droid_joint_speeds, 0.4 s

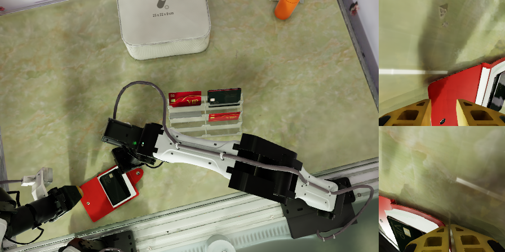R joints 60 136 100 -30 -23 51, 212 190 12, -16 52 -84, 20 -82 -54, 0. L joints 41 86 32 -51 31 29, 159 333 23, 18 -52 -83, 26 -79 55, 22. Camera 144 17 808, 16 -4 -99, -23 -97 0

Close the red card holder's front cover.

[0.00, 0.00, 0.00, 0.00, 0.00, 0.00, 1.00, 0.04, 0.03, 0.01, -0.02, 0.03, 0.06, 0.76]
